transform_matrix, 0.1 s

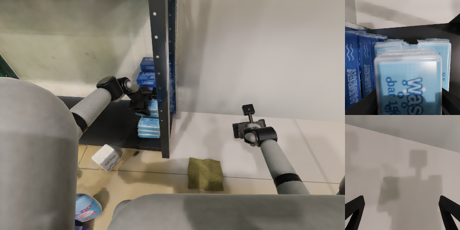R 584 -287 30, 73 -13 -68, 3 -97 22, 89. L 596 167 134, 15 -36 -92, -97 10 -20, 51. Base. Camera 64 58 662, 69 0 -73, 1 -100 0
right matrix: 0.688 0.029 0.725 0.584 0.181 -0.974 -0.133 -0.287 0.703 0.223 -0.676 0.030; gripper: 0.089
left matrix: -0.170 -0.974 0.153 0.596 -0.926 0.104 -0.364 0.167 0.338 -0.204 -0.919 0.134; gripper: 0.051
base: 0.000 0.000 0.000

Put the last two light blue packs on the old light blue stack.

right matrix: 0.687 0.030 0.726 0.584 0.183 -0.974 -0.133 -0.287 0.703 0.224 -0.675 0.030
left matrix: -0.174 -0.972 0.158 0.598 -0.925 0.107 -0.364 0.166 0.337 -0.209 -0.918 0.137; gripper: 0.010
